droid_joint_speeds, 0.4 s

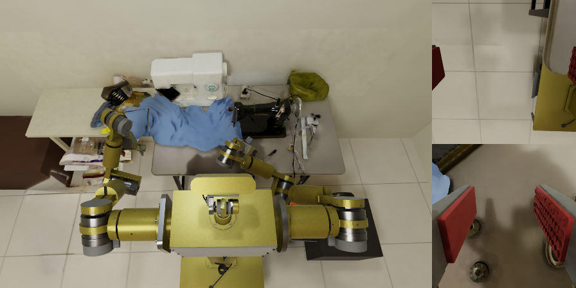R joints -67 114 -158 85 -20 -123 -82, 464 -156 75, 40 -32 -86, -63 -78 -1, 44. L joints -122 -83 107 -116 -24 143 -33, 411 438 120, 0 0 -100, 3 -100 0, 83. Camera -168 13 1335, 46 0 -89, -1 -100 -1

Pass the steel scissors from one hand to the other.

[0.15, -0.26, 0.79, 0.67, 0.50, -0.46, -0.02, 0.13, 0.00, 0.00, 0.00, 0.00, 0.00, 0.00, 0.00, 0.00]
